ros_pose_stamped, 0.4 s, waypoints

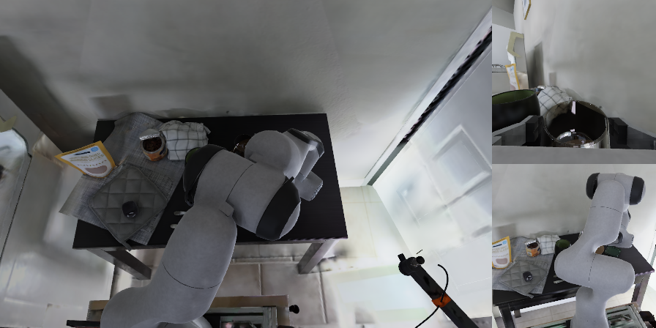R 581 -165 109, 66 73 -17, 74 -67 0, 77. Camera 1 -162 1105, 46 0 -89, 0 -100 0
pose: {position: {x: 0.5815, y: -0.1653, z: 0.1086}, orientation: {x: -0.698, y: -0.312, z: -0.589, w: 0.262}}
gripper: {position: 0.0774}

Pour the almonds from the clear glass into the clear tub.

pose: {position: {x: 0.5644, y: -0.1871, z: 0.1421}, orientation: {x: -0.732, y: -0.288, z: -0.557, w: 0.266}}
gripper: {position: 0.0778}
